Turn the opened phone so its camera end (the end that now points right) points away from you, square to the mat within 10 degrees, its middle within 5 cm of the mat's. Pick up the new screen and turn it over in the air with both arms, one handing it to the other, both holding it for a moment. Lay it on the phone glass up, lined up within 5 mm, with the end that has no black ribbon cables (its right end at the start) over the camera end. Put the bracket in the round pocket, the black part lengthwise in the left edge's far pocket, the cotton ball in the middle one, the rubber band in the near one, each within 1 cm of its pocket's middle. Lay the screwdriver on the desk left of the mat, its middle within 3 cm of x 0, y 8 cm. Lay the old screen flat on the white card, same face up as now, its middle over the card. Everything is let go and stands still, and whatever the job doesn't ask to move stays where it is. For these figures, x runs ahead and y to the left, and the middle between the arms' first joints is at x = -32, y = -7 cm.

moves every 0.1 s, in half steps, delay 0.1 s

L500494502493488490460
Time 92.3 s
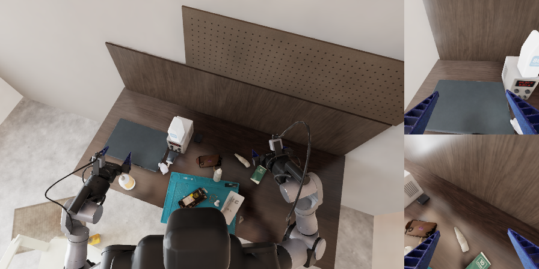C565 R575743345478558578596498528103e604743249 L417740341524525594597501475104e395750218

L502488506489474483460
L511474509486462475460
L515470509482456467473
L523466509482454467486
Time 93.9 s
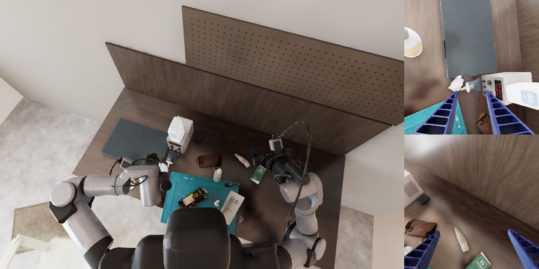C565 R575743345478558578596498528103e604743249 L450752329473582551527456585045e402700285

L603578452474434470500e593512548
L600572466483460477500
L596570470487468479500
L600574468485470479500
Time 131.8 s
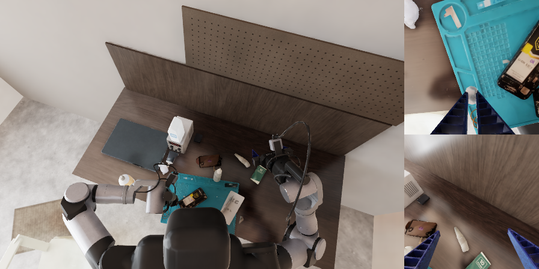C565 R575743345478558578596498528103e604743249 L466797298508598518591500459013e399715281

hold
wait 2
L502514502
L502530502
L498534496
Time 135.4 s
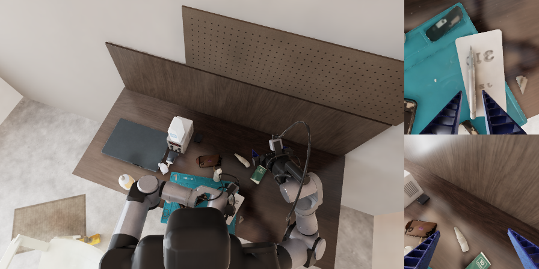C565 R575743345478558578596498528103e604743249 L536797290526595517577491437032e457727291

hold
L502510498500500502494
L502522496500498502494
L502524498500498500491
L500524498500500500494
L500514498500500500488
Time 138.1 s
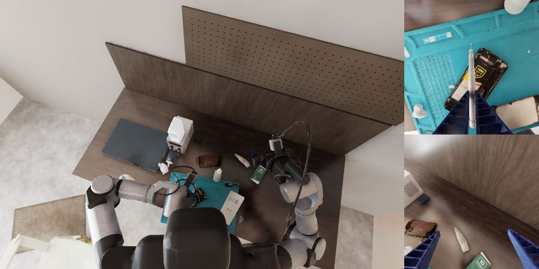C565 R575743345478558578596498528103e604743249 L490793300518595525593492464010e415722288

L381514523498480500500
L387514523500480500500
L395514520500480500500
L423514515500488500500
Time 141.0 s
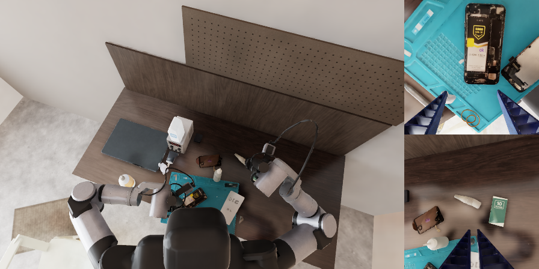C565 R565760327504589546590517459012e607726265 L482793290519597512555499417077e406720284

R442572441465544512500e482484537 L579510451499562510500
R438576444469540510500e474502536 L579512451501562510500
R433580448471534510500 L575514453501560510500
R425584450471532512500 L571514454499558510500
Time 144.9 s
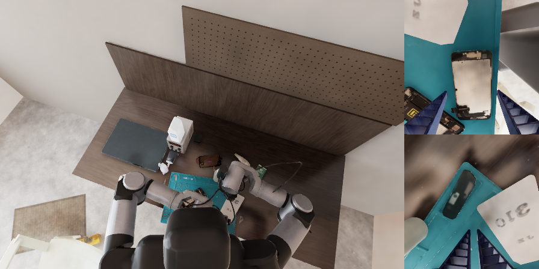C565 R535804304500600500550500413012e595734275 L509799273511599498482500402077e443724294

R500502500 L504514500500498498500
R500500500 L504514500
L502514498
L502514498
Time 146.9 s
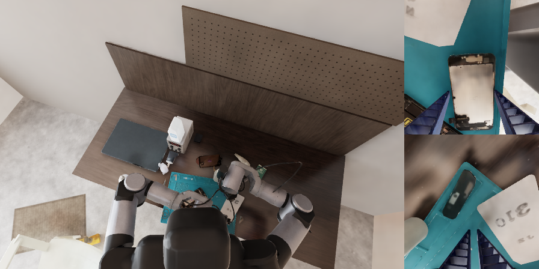C565 R535804304500600500550500413012e595734275 L510804273512599498483500402069e443726293

R500502500
R500500500
R500498500 L502500500500500500494
R500500500 L502500500500500500494
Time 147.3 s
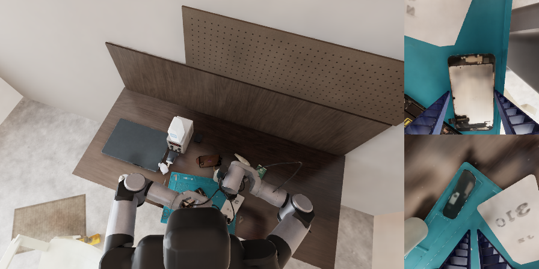C565 R535804304500600500550500413012e595734275 L510804274512599498483500401068e443727293

R500502500 L500500500500500500488
R502504500 L500500500500500500488
R502504500 L500500500500500500488
R500504500 L500500500500500500504
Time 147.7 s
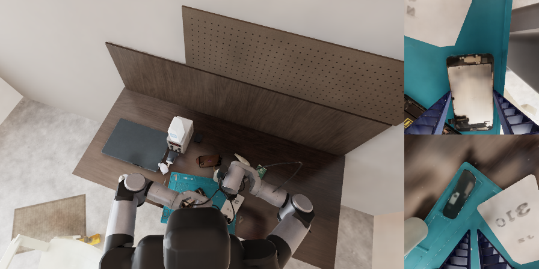C565 R535804304500600500550500413012e595734275 L510804274512599498483500401065e443727293

R500504500
R502504500
R502502500
hold
R500502500
L502488500496496494500
L504476500491490489500
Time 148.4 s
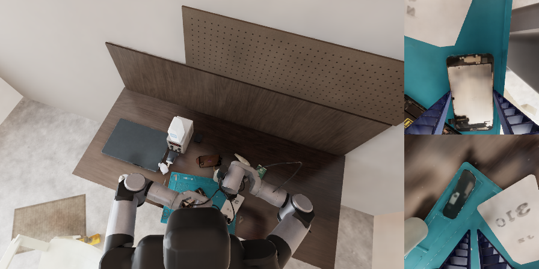C565 R535804304500600500550500413012e595733275 L510804273512599498483500401066e442726293

L504450504483482479500
Re506480508 L504430504476476471500
Re507478510 L485420519474470464500
R504502500 L465418524469466458500
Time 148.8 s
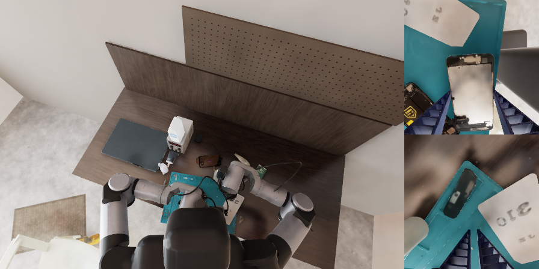C565 R535804304500600500550500413012e595732276 L510793274530595487496487401066e427725291

L446426533467462456500
L438432536467464458500
L432438540465462460500
Re504484506 L433440544467462458500e403500390
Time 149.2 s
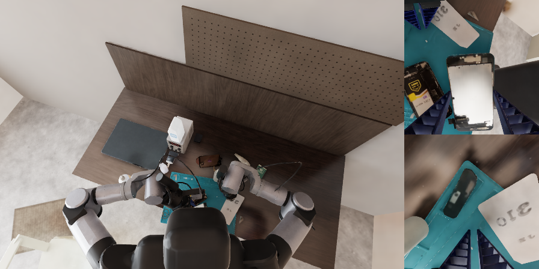C565 R535804304500600500550500413012e595731276 L499777280561575476512461409066e397723276

Re504482506 L429444546467460458500e425504390
R504502500 L427444547465460460500
R498482498 L427444547465462460500
R490462497500498500500 L425444545465462460500
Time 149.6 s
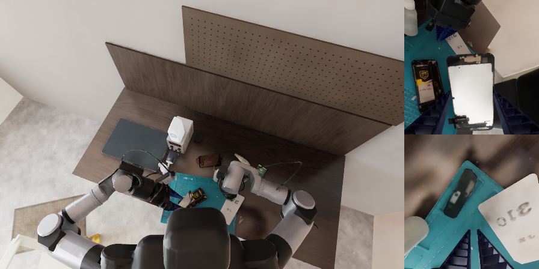C565 R535804304500600500549500413012e595729278 L486764288587546481518435426066e382723255

R456442497502494500540 L424446543465462460500
R427436492502494500540 L424446543465464460500
R399464486502492502540e425488559 L428446540466464462500
R389496485502494500539e409496556 L430446538468466462500
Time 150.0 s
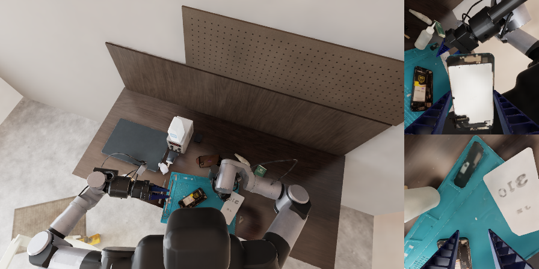C565 R524794302500600500552500414051e588727284 L471752297599514498511414450066e378724242

R389518481500492498527 L446460527476476471500e503522456
R393524485500494498511 L461474520485482481500e506526466
R421522489500496498500 L483484509493490490500
R445516491e449490517 L494496502
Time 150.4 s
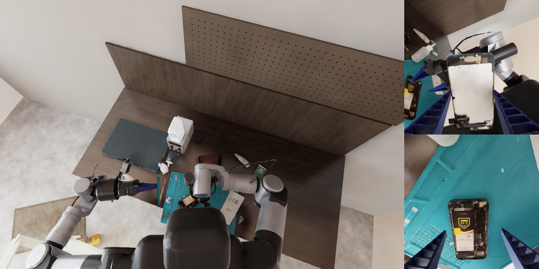C565 R501797298500600500556500417084e570729292 L461744302599497514502406465066e378728234

R476508497e479484513
R496500502
hold
hold
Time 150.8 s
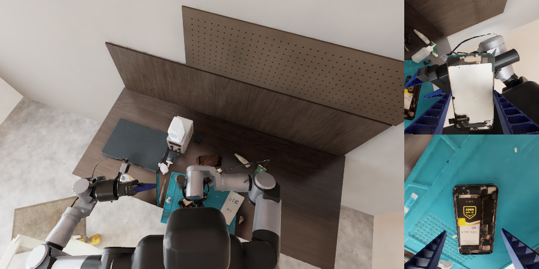C565 R496798298500600500556500417084e564728294 L461744302599496515502406466066e379728233

hold
R506510502
R510522499500504500500
R510530497
R506528498
R502516500500500500492e502496502
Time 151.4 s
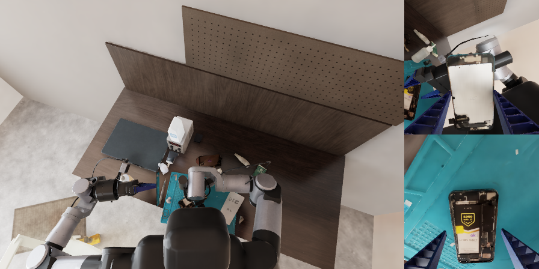C565 R497802298500600500555500416084e565729293 L461744302599496515501406466066e379728233

R500506498500500500492e502492504
R500500502500500500484
R500500500500500500484
R500500502500500500484
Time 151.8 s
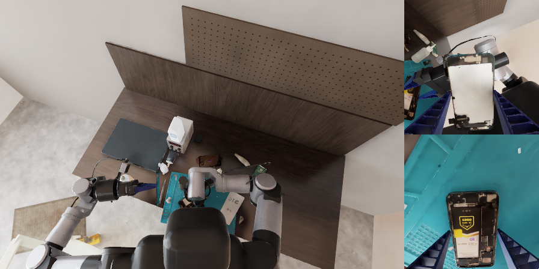C565 R497804297500600500555500416069e565729293 L461744302599496515501406466066e379728233

R502500502500500500484
R500500502500500500492
R500500500500500500492
R500500500500500500492
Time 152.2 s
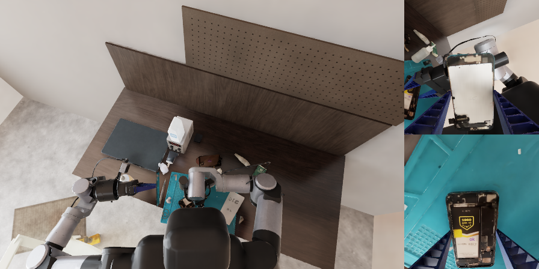C565 R498804298500600500555500416067e565729293 L461744302599496515501406466066e379728233

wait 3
R500494500500484500490
R500488500500468500490
R500482500500454500490
R502480500500442500490
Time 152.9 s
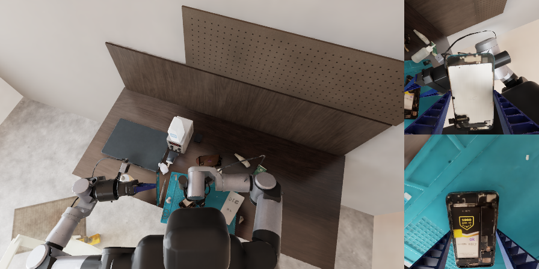C565 R497802297500600500568500427067e565727294 L461744302599496515501406466066e379728233

R508482498502438500490
R512486493502440500490
R513496489500444500490
R513502489500448500490
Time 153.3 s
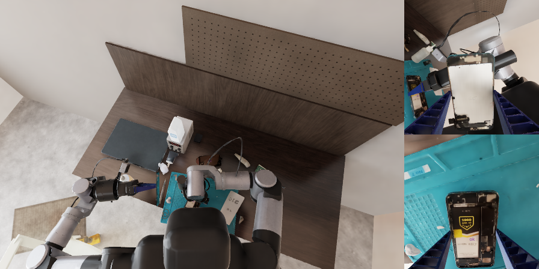C565 R499799296499600500593501464067e564723296 L461744302599496515501406466066e379728233

R509510491500468498490
R506514494500488500490
R502518496
R502522496
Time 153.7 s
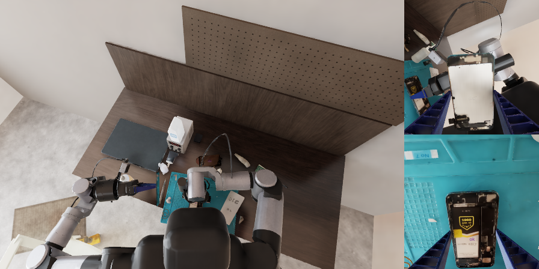C565 R501801295499600501599501483067e565723296 L461744302599496515501406466066e379728233

R500514498500500500518
R500506498500500500518
R498502500500500500512
R498500498
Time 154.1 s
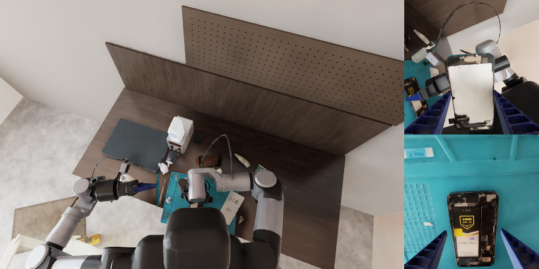C565 R501803295500600501599501483083e566724295 L461744302599496515501406466066e379728233

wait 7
R500484500503496510500
R498466500505494522500
R490438503511490541500
R480420503513484555500
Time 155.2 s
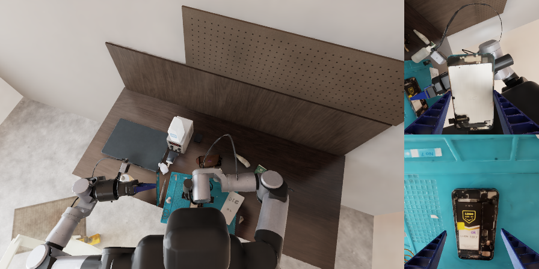C565 R500798295488599503598513487083e573722293 L461744302599496515501406466066e379728233

R474410504516482559500
R468410502516484561500
R462410502514484561500e588506427
R460412504514484561500e570514426
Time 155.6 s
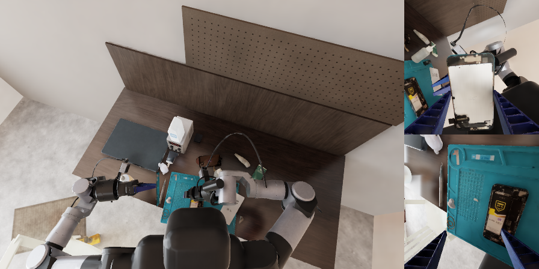C565 R493780295446584509584554503083e595719282 L461744302599496515501406466066e379728233

R458412509514486561500
R462416508514486561500
R459418513516486561500
R455424515514488559500
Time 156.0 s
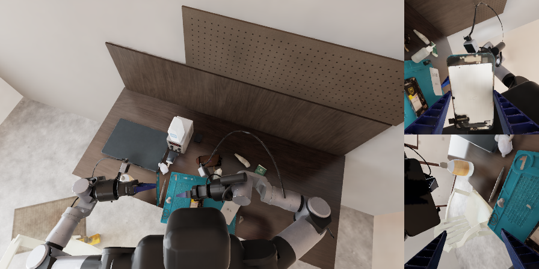C565 R484761295413550506550584520083e604725270 L461744302599496515501406466066e379728233

R442434510512488559500
R436442510512488559500
R448466505507492544500
R460484508504496530500
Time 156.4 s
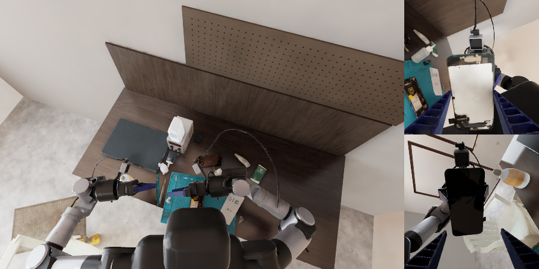C565 R471747296400509498508594533083e596743263 L461744302599496515501406466066e379728233

R480494503503496514500
R496500504
R502500504e496506496
Re496506494
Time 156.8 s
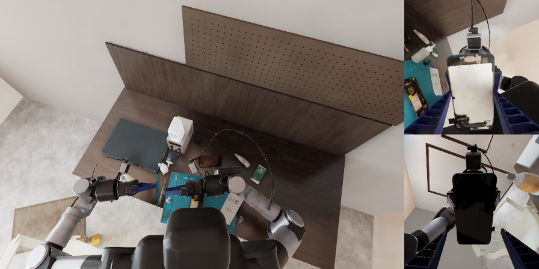C565 R467746296400500496498594534083e589750262 L461744302599496515501406466066e379728233

hold
hold
hold
R482502501498500500500
R464504500496502500500
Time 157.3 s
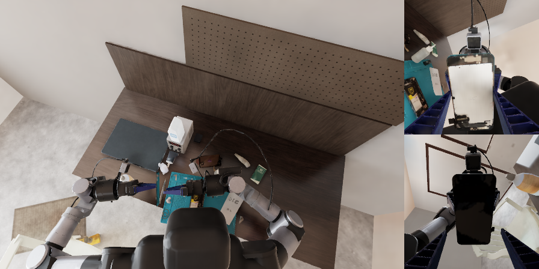C565 R467746297400500497499594534083e588751262 L461744302599496515501406466066e379728233

R460500498
R466500498
R480500499500498500494
R494500500500498500494
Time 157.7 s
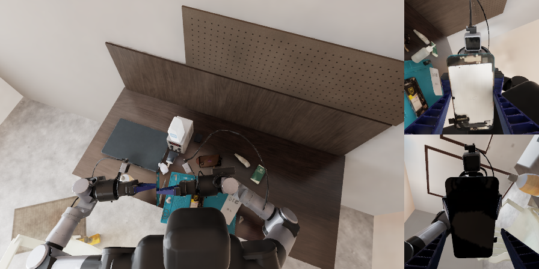C565 R460746297400500497499595532082e585752264 L461744302599496515501406466066e379728233

R500498500500500500488
R498498500500500500488
R498498500500500500488
R500500500500500500488
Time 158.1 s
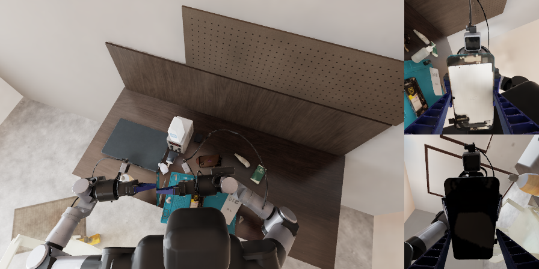C565 R460746297400500497499595532067e584752265 L461744302599496515501406466066e379728233

R500500500500500500488
R500500500500500500494
R500500500500500500494
R500500500500500500494
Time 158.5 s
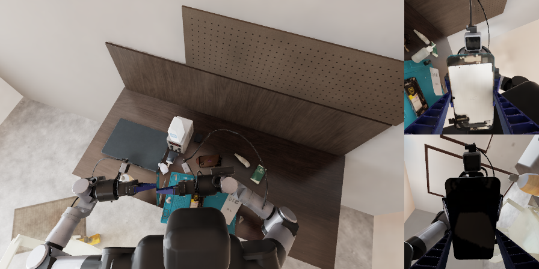C565 R460746297400500497499595532065e584752265 L461744302599496515501406466066e379728233

R500500500500500500504
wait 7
L500498500500500500521
L500498500500500500521
L500502500500500500513
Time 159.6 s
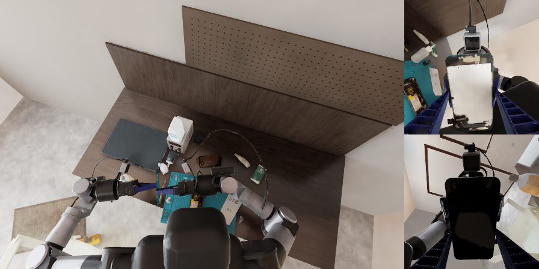C565 R460746297400500497499595533065e584752265 L461744302599496514501406466078e379728233

hold
hold
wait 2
R522500501 L478500501
R542500501 L456500501
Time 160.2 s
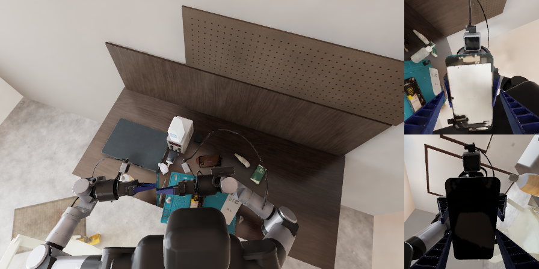C565 R461746297400500497499595532065e585751264 L461744302599496514501406466085e379728233

R560522498497506484500 L418500507
R568542494494508468500 L392502509e502506504
R561554486491510454500 L380502511e505512514
R553560485489514445500 L381498513
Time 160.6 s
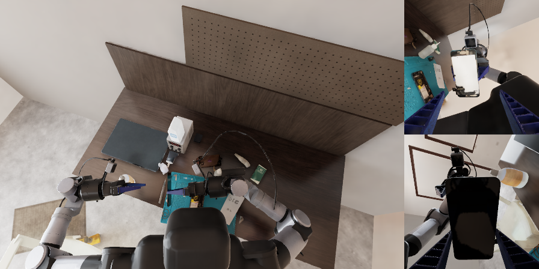C565 R473753297401516501516595527065e596743263 L443744302599496513501406466085e378727234

R549556479490512442500 L407498512
R549556479490510440500 L434500510
R549560481490512440500e493454543 L468502504
R551560485490512440500e473482544 L490502505
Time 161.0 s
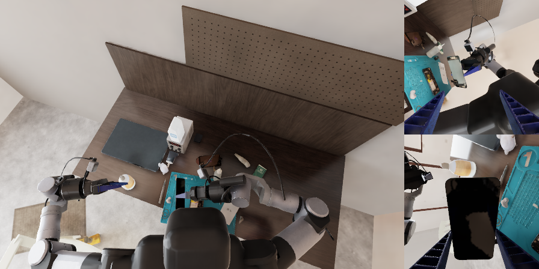C565 R484766294418556507557581513065e603724272 L427744303599496514501406466085e379728239

R545558485490512442500
R541560487490512442500
R537566488488510443500
R536570494488512441500
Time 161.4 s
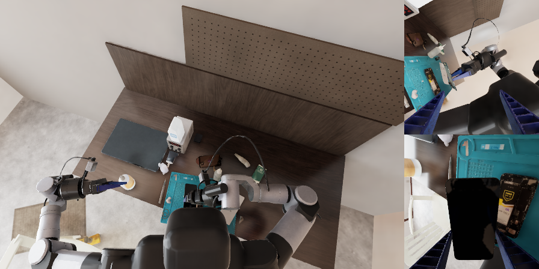C565 R494780290450586507587550500065e593722283 L426744304599496514501406466085e379727240

R528572498488514441500
R522572501488512443500
R516556503491510456500
R510540503494508468500
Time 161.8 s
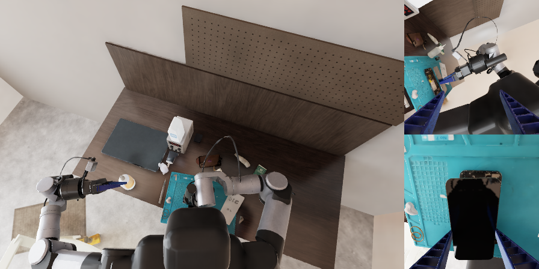C565 R499794289489599502599511488065e572723294 L426744304599496514501406466085e379727240

R504520502497504484500
R502506502
hold
hold
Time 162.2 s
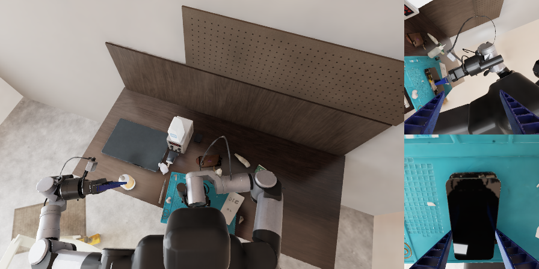C565 R500798289499600500599501485065e565724295 L426744304599496514501406466085e379727240

R502508502
R502516504
R502516502
R500512500
R498510500e498492504
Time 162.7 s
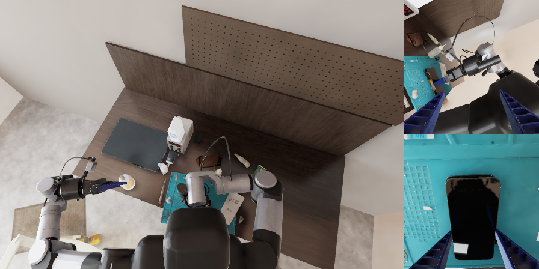C565 R501800290500600500599500485065e565725295 L426744304599496514501406466085e379727240

R498512500e498492504
R502506502502500500515
R502502502502500500515
R500500500500498500510
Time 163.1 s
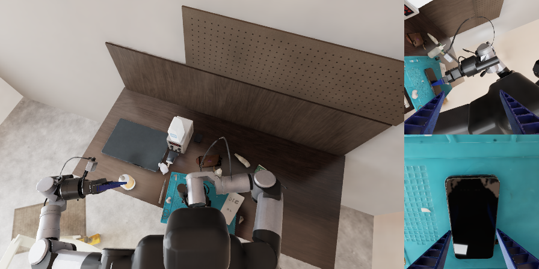C565 R501802290500600500599500485074e565724295 L426744304599496514501406466085e379727240

hold
hold
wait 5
R502480502500510500500
R504460502502518498500
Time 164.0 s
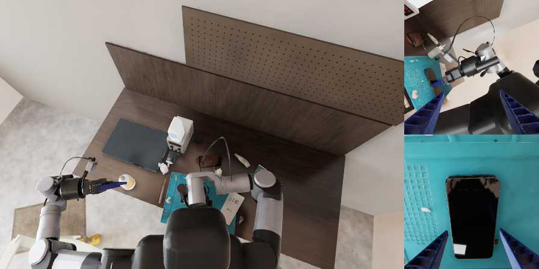C565 R501802290500600500599500485079e565723296 L426744304599496514501406466085e379727240

R506424508504530498500
R508398507504540498500
R513382515506546498500
R519380515506550496500e513408515
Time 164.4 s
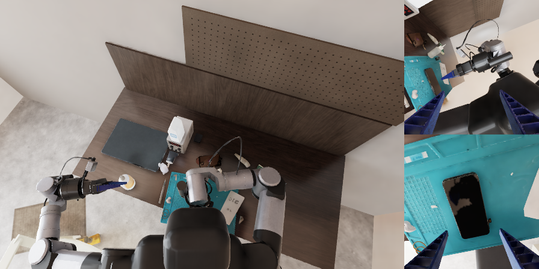C565 R503785290503600501592498460079e567716297 L426744304599496514501406466085e379727240

R550404535506550496494e546408501
R580428555508550498494
R600462560506552496488
R606484560504552496488
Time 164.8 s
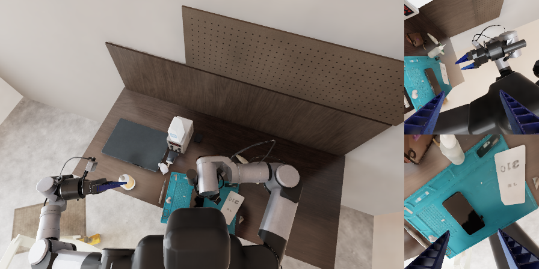C565 R515768298506600503571498429072e577702296 L426744304599496514501406466085e379727240

R608516556502554496488e582474457
R604536556504554496488e571480456
R587570545504552494488
R568596534502554494488
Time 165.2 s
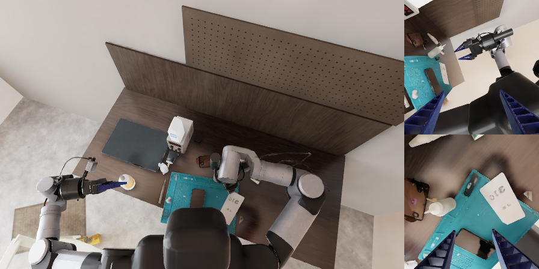C565 R535772311510599503539499408054e592698288 L426744304599496514501406466085e379727240

R547610517500550496488
R533610512502548496491
R518586501500534496495
R512560499500524498500
